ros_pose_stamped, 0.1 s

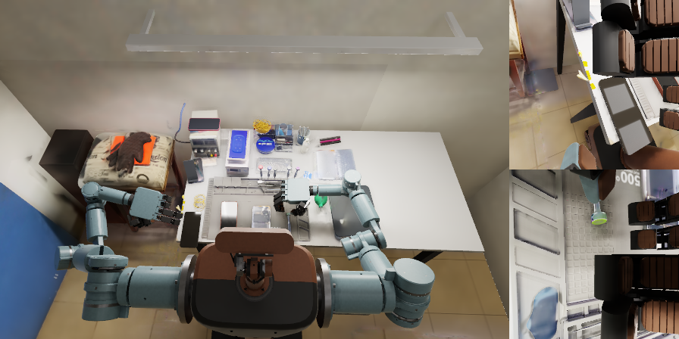R 409 -123 47, -16 -4 -99, -43 -89 11, 31, tips -73 -75 107, -75 -113 112, -54 -128 112, -14 -81 61, 5 -92 53. L 324 378 130, 27 5 -96, 17 -99 0, 88, tips -76 64 114, -93 162 114, -70 177 111, -12 82 61, 8 92 53. Camera -177 -11 1271, 54 2 -84, 3 -100 -1
right_pose: {position: {x: 0.4089, y: -0.1229, z: 0.0471}, orientation: {x: 0.970, y: -0.227, z: -0.075, w: 0.041}}
right_gripper: {position: 0.0314}
right_thumb: {thumb_x: -0.0725, thumb_y: -0.0748, thumb_z: 0.1066}
right_index: {index_x: -0.0748, index_y: -0.1129, index_z: 0.1120}
right_middle: {middle_x: -0.0541, middle_y: -0.1284, middle_z: 0.1117}
right_ring: {ring_x: -0.0141, ring_y: -0.0815, ring_z: 0.0614}
right_little: {little_x: 0.0054, little_y: -0.0918, little_z: 0.0528}
left_pose: {position: {x: 0.3237, y: 0.3785, z: 0.1299}, orientation: {x: -0.987, y: -0.083, z: -0.136, w: 0.012}}
left_gripper: {position: 0.0884}
left_thumb: {thumb_x: -0.0760, thumb_y: 0.0637, thumb_z: 0.1144}
left_index: {index_x: -0.0928, index_y: 0.1624, index_z: 0.1143}
left_middle: {middle_x: -0.0702, middle_y: 0.1772, middle_z: 0.1108}
left_ring: {ring_x: -0.0120, ring_y: 0.0821, ring_z: 0.0609}
left_little: {little_x: 0.0083, little_y: 0.0916, little_z: 0.0527}

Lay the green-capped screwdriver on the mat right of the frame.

right_pose: {position: {x: 0.4092, y: -0.1260, z: 0.0574}, orientation: {x: 0.968, y: -0.236, z: -0.076, w: 0.040}}
right_gripper: {position: 0.0349}
right_thumb: {thumb_x: -0.0723, thumb_y: -0.0750, thumb_z: 0.1064}
right_index: {index_x: -0.0746, index_y: -0.1123, index_z: 0.1117}
right_ring: {ring_x: -0.0141, ring_y: -0.0815, ring_z: 0.0616}
left_pose: {position: {x: 0.3237, y: 0.3785, z: 0.1297}, orientation: {x: -0.987, y: -0.083, z: -0.136, w: 0.012}}
left_gripper: {position: 0.0907}
left_thumb: {thumb_x: -0.0753, thumb_y: 0.0640, thumb_z: 0.1141}
left_index: {index_x: -0.0925, index_y: 0.1618, index_z: 0.1144}
left_middle: {middle_x: -0.0698, middle_y: 0.1763, middle_z: 0.1110}
left_ring: {ring_x: -0.0120, ring_y: 0.0821, ring_z: 0.0610}
left_little: {little_x: 0.0083, little_y: 0.0917, little_z: 0.0529}
